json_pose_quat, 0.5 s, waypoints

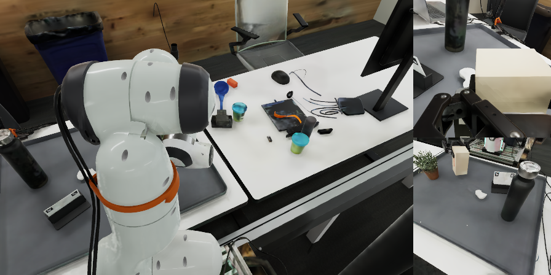R 480 -4 160, 63 74 -24, 78 -61 16, 71. Camera -203 -9 892, 61 -30 -73, -44 -90 0
{"arm": {"position": [0.480, -0.004, 0.160], "rotation": [0.210, -0.685, -0.390, -0.578], "gripper": 0.071}}

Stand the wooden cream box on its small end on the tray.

{"arm": {"position": [0.540, 0.043, 0.121], "rotation": [0.237, -0.704, -0.274, -0.610], "gripper": 0.031}}
